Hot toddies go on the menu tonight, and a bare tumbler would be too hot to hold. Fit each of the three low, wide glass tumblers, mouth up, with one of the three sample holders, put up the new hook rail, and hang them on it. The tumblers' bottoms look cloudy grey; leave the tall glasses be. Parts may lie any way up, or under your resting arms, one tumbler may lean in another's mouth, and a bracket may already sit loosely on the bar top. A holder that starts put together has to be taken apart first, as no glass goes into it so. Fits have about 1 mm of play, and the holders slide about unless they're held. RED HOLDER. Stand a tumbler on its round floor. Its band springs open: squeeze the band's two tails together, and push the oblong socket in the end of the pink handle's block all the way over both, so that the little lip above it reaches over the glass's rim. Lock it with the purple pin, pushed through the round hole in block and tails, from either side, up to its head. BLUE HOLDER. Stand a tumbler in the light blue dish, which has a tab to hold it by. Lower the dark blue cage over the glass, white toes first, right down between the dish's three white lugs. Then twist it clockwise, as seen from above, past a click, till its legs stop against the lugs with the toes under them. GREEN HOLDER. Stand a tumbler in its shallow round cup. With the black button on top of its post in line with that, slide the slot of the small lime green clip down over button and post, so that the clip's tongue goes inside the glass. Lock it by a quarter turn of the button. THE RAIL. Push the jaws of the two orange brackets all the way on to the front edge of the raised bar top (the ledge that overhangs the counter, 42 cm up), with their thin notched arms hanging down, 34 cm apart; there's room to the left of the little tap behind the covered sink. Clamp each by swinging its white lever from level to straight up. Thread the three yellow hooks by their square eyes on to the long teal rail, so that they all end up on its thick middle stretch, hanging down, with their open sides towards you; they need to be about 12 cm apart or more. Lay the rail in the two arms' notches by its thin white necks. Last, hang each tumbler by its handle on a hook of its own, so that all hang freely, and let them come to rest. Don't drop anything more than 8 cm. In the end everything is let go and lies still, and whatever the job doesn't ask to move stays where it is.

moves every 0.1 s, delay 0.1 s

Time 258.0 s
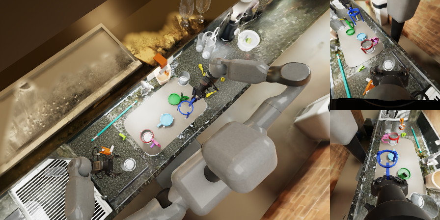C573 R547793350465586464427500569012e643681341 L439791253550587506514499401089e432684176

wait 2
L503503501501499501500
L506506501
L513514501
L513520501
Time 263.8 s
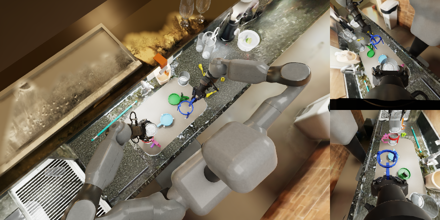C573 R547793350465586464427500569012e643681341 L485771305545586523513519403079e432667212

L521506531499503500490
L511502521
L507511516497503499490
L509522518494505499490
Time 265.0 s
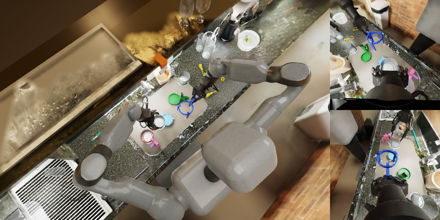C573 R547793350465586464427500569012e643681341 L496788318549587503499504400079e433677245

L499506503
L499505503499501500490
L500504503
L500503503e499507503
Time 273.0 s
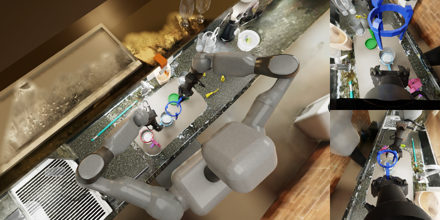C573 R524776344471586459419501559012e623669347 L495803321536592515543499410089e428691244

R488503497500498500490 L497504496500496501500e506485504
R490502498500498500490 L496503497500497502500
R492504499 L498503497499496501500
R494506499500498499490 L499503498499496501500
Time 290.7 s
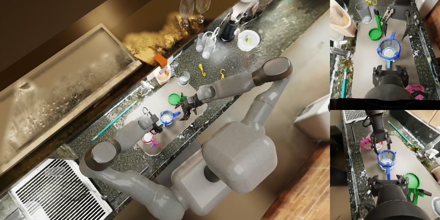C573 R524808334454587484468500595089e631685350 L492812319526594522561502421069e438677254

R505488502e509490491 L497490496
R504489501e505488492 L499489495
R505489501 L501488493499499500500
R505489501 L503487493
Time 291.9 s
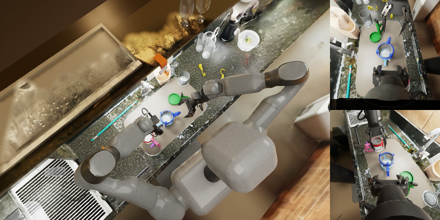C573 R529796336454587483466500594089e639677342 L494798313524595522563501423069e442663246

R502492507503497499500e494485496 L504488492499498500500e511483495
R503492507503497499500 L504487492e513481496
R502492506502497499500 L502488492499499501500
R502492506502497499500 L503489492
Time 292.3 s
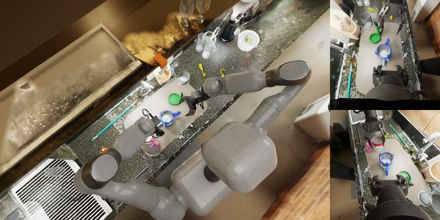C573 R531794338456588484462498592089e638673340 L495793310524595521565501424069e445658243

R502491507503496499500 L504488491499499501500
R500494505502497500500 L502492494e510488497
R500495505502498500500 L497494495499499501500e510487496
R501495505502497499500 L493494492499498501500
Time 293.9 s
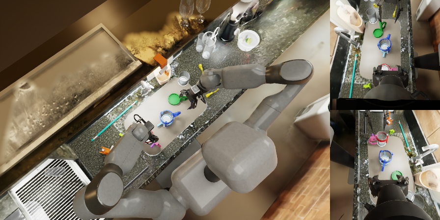C573 R532786347465593487442489581089e633665338 L484783299519596520572500430069e453645228

R500495508503496499500 L484499497499498501500
R500495507503496499500 L484499496
R500497503501497500500 L490499498
R499497505502497500500 L490500498500498500500e505496500
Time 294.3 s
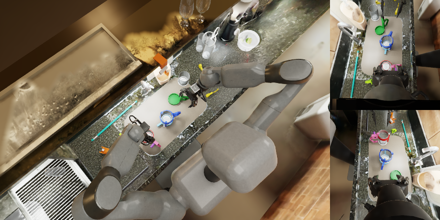C573 R532785349467594488437488577089e631663338 L478782297518597519573500431069e453644226

R500498506502496499500 L487500498e505496499
R501497507502496499500 L484500496499498501500
R501498508503496499500 L484500497
R501498507503496499500 L484499496499498500500
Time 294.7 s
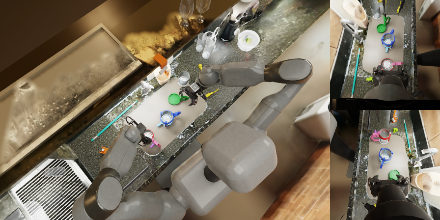C573 R533784352469594490433486573089e630662338 L473783296517597519574500432069e453643224

R500497507502496498500 L484499497
R501498507502496498500 L484499497500498501500
R501498508503496499500 L484500497
R501499504501497500500 L490500498499498500500
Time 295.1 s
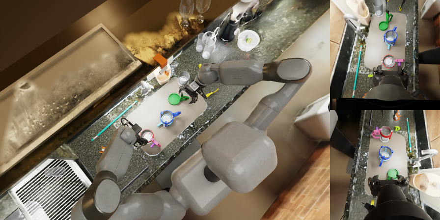C573 R533783355471595492429485569089e628660337 L468782294516597519575500434069e452644222

R500499504501497499500 L490500498
R501499507502497499500 L487500497
R501499508503496499500 L484500497500498501500
R501500507503496499500 L484500497
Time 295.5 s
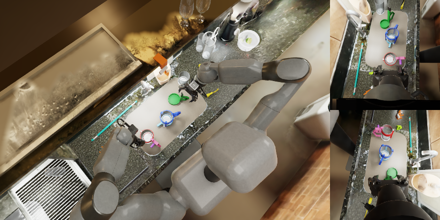C573 R533783357473596493426484565089e626659338 L463783293516597518576500435069e452644221

R501500507502496498500 L484500497499498501500
R501500507502495498500 L484500497
R501499509503495499500 L484500497499498500500
R501500507502496499500 L484500496
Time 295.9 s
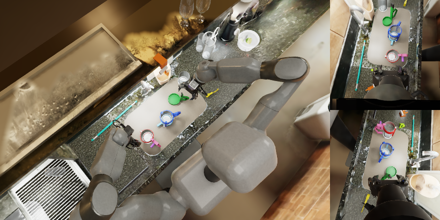C573 R534783360475597495421483559089e624658338 L457783291515597517578499437069e451644220

R501500504 L489499498500498500500
R501500505501497499500 L489502500
R501500507502496499500 L487504500500498501500
R501500508503496499500 L485506500
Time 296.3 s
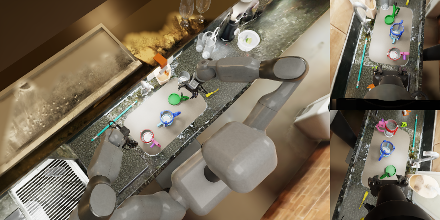C573 R534783362477597496418483555089e623658338 L453783291514597518579500438069e450645219

R501500507503496499500 L485506500499498501500e491508500
R500500508502496499500 L484506500e491508500
R500499508502496499500 L485505501499498500500
R501500508503496498500 L485505500499497500500
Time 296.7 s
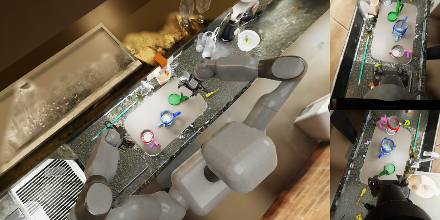C573 R534783366478598498415482550089e621657338 L447785291513598517580500440069e447648219

R501500507502495498500 L485506500
R501500507502495499500 L487508502499498501500
R501500509503496499500 L489510504
R502500508502496499500 L490511505499498501500
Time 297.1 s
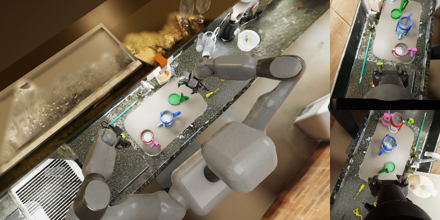C573 R535783369480598501412482543089e619656338 L443789292512598516581500442069e445650221

R501500508502496499500 L489511505
R502500508503496498500 L489510505499498500500e491511506
R502500508502496498500 L489510506e491511506
R501500508502496499500 L489511506500498500500
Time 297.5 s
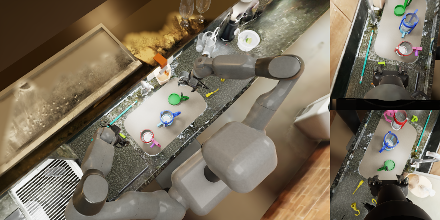C573 R535783372482598503409482537089e618656339 L439793294511598516583499444069e443653225

R501500509503496499500 L490511505499498501500
R501500504 L493506503
R501500504501498499500 L494506504
R501501506502496499500 L492509506500499501500
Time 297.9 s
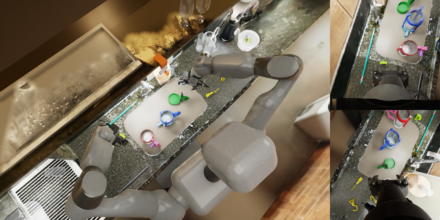C573 R535783374483598505407483533089e617655339 L436796295510598515584500445069e441656228

R501501508502496499500 L491512507500498501500
R501500508502496499500 L492512507
R501500508502496499500 L491511507499498500500
R501500508502496499500 L491511507
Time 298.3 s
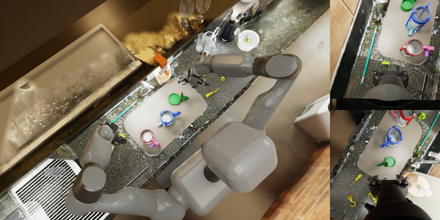C573 R536783377484599507405483526089e615655339 L433801297509598515585500447069e439659231

R501501508503496498500 L491511507
R501501508503496498500 L492512506499499501500
R501500504501497499500 L494507504
R501501508502495499500 L497502502e497504500
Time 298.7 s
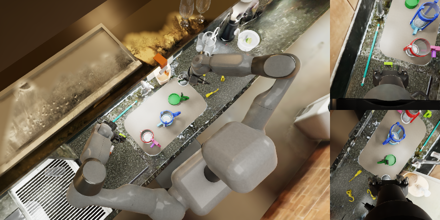C573 R536783380486599509403484521089e614655339 L430805300509599514585500448069e438662234

R502502513504493498500 L498500501e497503498
R502503514505492498500
R502503513505492498500
R503505512505492497500
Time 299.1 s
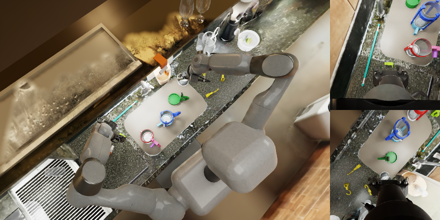C573 R536783386487598515401486508089e612655340 L430805300508599514585500448069e437663234

R504507513505492497500
R504507512504492497500
R504506511504493497500
R503506509504493497500
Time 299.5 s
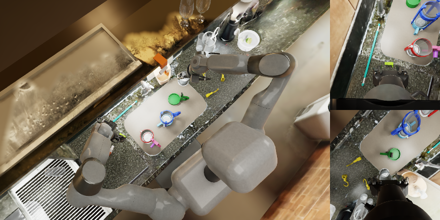C573 R537785391488597521401489496089e610655341 L430805300508599514585500448069e437663234

R503507507503494498500
R503507507503495498500
R503507506502495498500
R502506505502495498500
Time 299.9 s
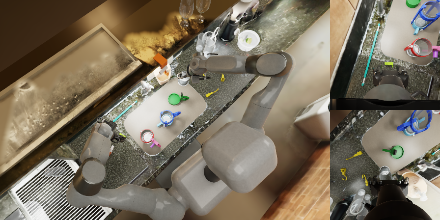C573 R537787394489596524401492486089e608655342 L430805300508599514585500448069e437663234

R503505506502496498500
R503504504502497499500
R503504504502497499500
R502505503501497499500
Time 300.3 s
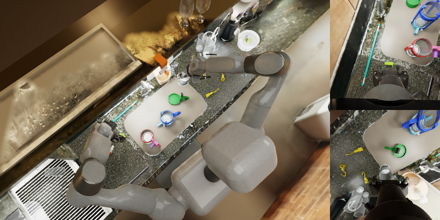C573 R537789396489596527402494481089e607656343 L430805300508599514585500448069e437663234

R502506502501498499500
R503505503501498498500
R503504503502497498500
R502504504502497499500
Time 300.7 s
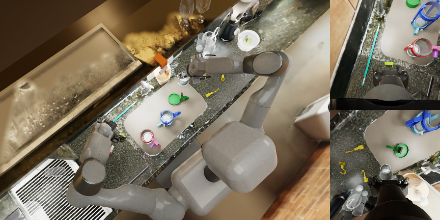C573 R537790398490595529403496477089e606656343 L430805300508599514585500448069e437663234

R503504503501497499500
R503505502501497499500
R503505503501497499500
R503505503502497499500
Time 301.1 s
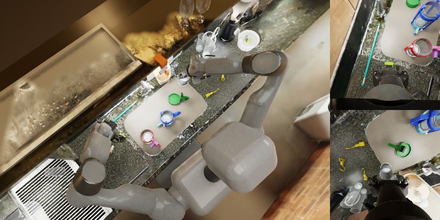C573 R537791399489595531404498472089e606657344 L430805300508599514585500448069e437663234

R503504503501498499500
R502503500
R502502500
R502501500
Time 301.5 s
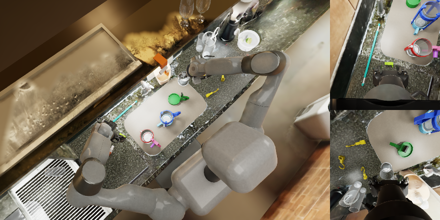C573 R538792400489594531405499470089e605657344 L430805300508599514585500448069e437663234

R502501500
R502501500
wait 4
R501503500501499499500 L501504500501499499500
R501507500 L502508500
R500510500 L502513501
R500511500 L502514502
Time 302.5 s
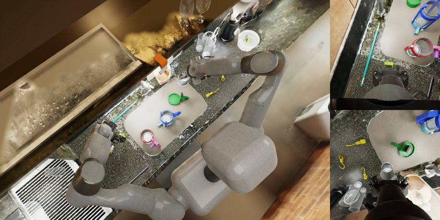C573 R538794400490594532405500469089e605658345 L430808300509599515586500449069e436665235

R499509503 L502513503
R498508503 L501511503
R497506503 L501510503
R497506502 L501510503
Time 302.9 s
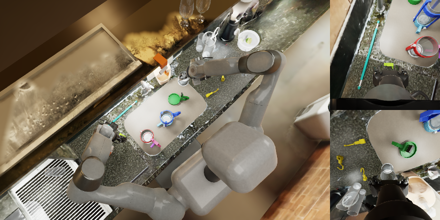C573 R538798401490594532405500470089e603660347 L431813300509599515586500449069e435668237

R498505503 L502509503e495509501
R498505502 L501507503e495508500
R498503502 L500506502
R497503502 L499503502
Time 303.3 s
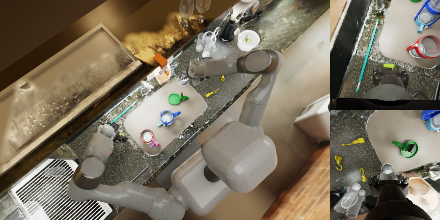C573 R538800401490594532405500470089e602661348 L431816301509598515586499449069e433671238

R497504503
R497505503
R498504502
R497504502
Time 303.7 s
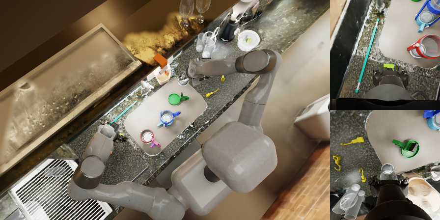C573 R538802402490594532405500470089e601662349 L431816301509598515586500449069e433672238

R497504502
R497504502
R497504502
R497504502
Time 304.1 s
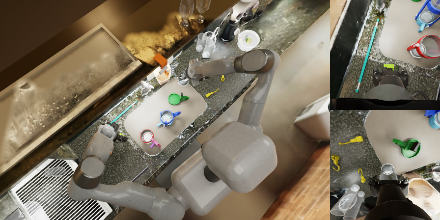C573 R538804403490594532405500470089e600663350 L431816301509598515586500449069e433672238

R498504502
R498504502
R497504503
R497502502
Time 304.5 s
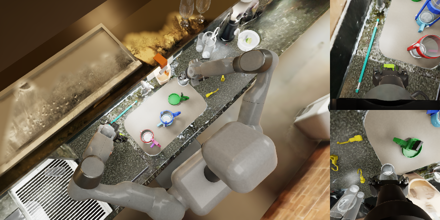C573 R538806404490594532405500470089e599664350 L431816301509598515586500449069e433672238

R498500501
R498499501
R498499500
R498499500
R498499500
R498499500
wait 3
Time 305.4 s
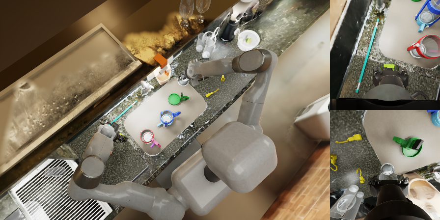C573 R537806404490594532405500469089e599665351 L431816301509598515586500449069e433672238

hold
R500500500500500500460 L500500500500500500460
R500500500500500500460 L500500500500500500460
R500500500500500500460 L500500500500500500460
R500500500500500500460 L500500500500500500460
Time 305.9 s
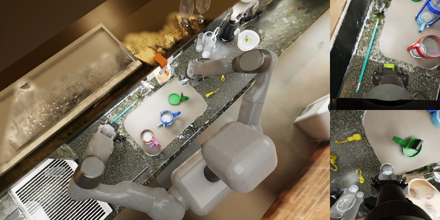C573 R537806404490594532405500469076e599665351 L431816301509598515586500449048e433672238

R500500500500500500460 L500500500500500500460
R500500500500500500460 L500500500500500500460
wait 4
R500494500 L500495500
R500488500 L500490500
